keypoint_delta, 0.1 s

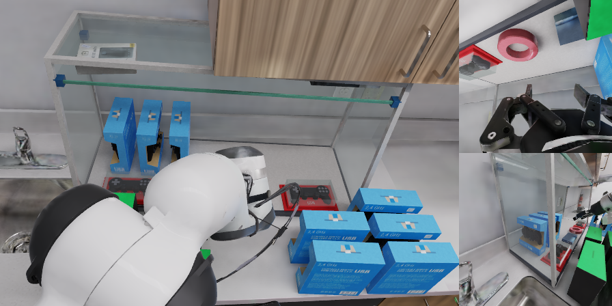R 71 761 692, 27 64 72, -92 -4 38, 74. Camera 923, 7 71 70, 100 -10 0

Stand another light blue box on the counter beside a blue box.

R480497504477496523478495497
